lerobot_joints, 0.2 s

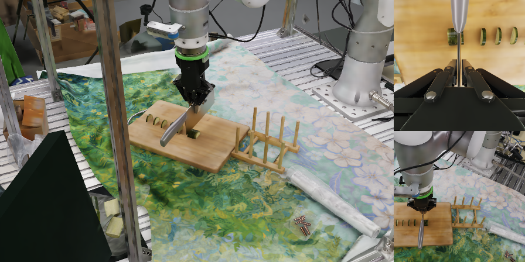R joints 9 -27 -2 103 -1 35 -26, 597 -46 104, -8 -4 -100, 54 -84 0, 5. Camera 1102 989 845, -36 -73 -58, -90 44 0
{"j1.pos": 9.2, "j2.pos": -27.0, "j3.pos": -2.4, "j4.pos": 103.2, "j5.pos": -0.9, "j6.pos": 35.5, "j7.pos": -25.8, "grip.pos": 5}

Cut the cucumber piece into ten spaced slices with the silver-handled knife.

{"j1.pos": 9.5, "j2.pos": -27.0, "j3.pos": -2.3, "j4.pos": 103.3, "j5.pos": -0.9, "j6.pos": 35.5, "j7.pos": -25.5, "grip.pos": 0}
